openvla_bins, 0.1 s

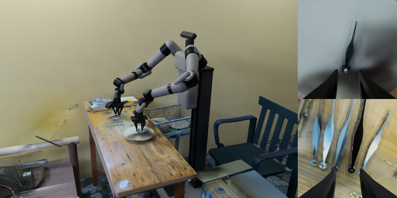R -242 110 2066, 0 94 34, -79 -21 57, 33. L -62 202 1749, 1 94 34, 97 -9 22, 29. Camera 839, 0 -94 -34

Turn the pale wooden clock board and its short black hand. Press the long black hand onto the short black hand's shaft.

127 129 129 128 128 128 96 128 129 128 128 128 128 80
